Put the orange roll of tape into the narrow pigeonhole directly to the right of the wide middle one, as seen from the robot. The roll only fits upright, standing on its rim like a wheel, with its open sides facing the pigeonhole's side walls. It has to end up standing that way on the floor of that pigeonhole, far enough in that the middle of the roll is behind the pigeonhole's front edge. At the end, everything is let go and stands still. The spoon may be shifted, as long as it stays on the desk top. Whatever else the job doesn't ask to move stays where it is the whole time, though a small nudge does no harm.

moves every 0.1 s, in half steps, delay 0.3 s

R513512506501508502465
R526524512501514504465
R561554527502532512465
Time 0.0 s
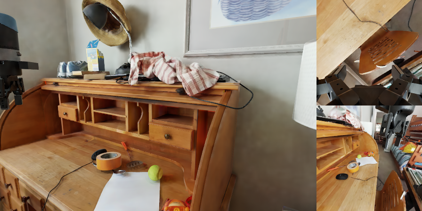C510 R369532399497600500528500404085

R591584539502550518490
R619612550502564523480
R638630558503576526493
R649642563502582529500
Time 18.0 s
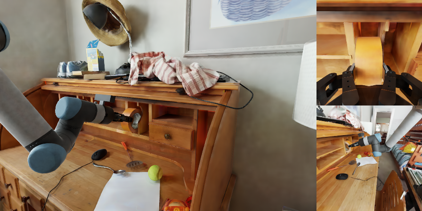C510 R465554442550534579584499447045

R505506509
R503504503
hold
hold
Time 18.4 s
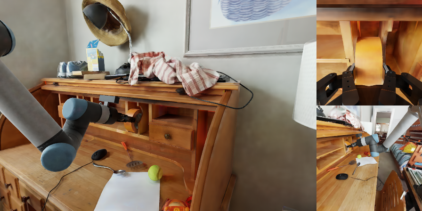C510 R467556446550534579584500447045

hold
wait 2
R499500498500500500530
R497498497500500500530
R486490480500500500530
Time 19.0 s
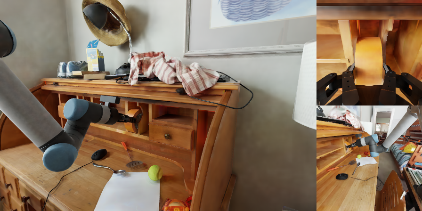C510 R468556447550535579584500446045

R475482462500500500530
R460472436502502499523
R448462417502502499509
R450464420
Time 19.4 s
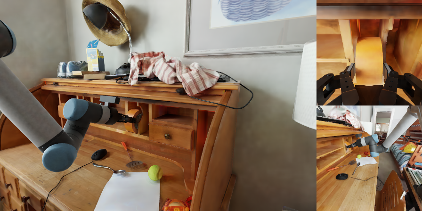C510 R467556446550535579585500447059

R454466427
R467476450
R479484467
R489490481
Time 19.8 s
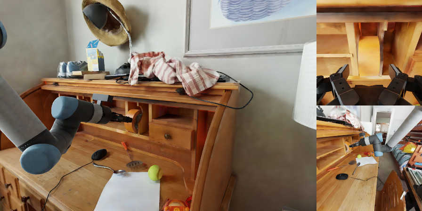C510 R462553438551534579584500446075

R494494489
R498496494
R499496496
R499496496
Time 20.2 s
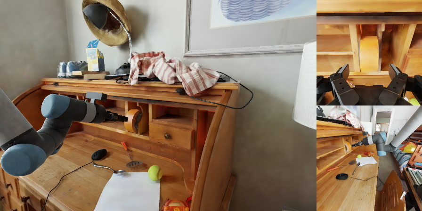C510 R459551433551534579584500446075

hold
hold
hold
hold
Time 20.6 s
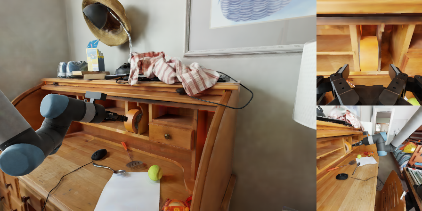C510 R459550433551534579584500446075

hold
hold
hold
hold
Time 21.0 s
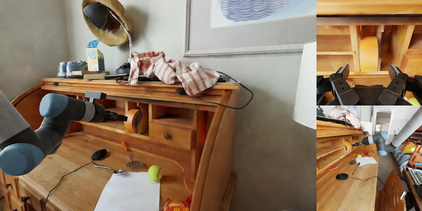C510 R459550432551534579584500446075

hold
hold
hold
hold
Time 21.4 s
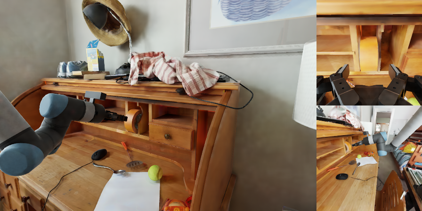C510 R459550432551534579584500446075

hold
hold
hold
hold
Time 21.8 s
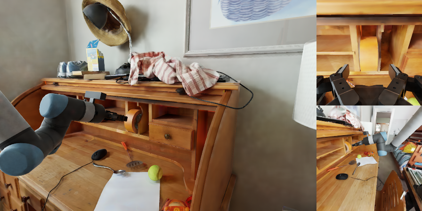C510 R459550432551534579584500446075

done
